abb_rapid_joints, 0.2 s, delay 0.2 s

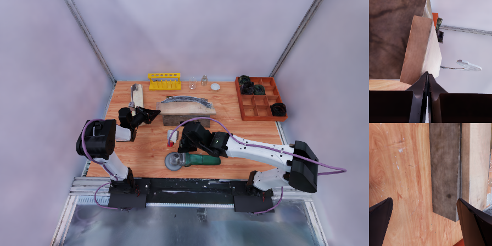R joints 64 81 56 -17 14 -39, 226 12 167, 53 54 -65, 80 -8 59, 87. L joints 2 100 29 56 37 -80, 390 189 125, 79 -57 -21, 17 -12 98, 0. Camera -116 13 857, 51 2 -86, 2 -100 -2
T_ROB_R: MoveAbsJ [64.4,81.3,56.5,-17.1,14.3,-38.8], vmax, fine, tool0;
T_ROB_R: g_MoveTo 87.2;
T_ROB_L: MoveAbsJ [2.2,100.1,29.4,56.1,37.1,-80.3], vmax, fine, tool0;
T_ROB_L: g_MoveTo 0.0;

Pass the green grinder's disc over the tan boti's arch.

T_ROB_R: MoveAbsJ [59.4,73.3,52.4,-26.6,-8.2,-29.0], vmax, fine, tool0;
T_ROB_R: g_MoveTo 87.4;
T_ROB_L: MoveAbsJ [2.1,101.2,28.5,51.1,36.1,-79.3], vmax, fine, tool0;
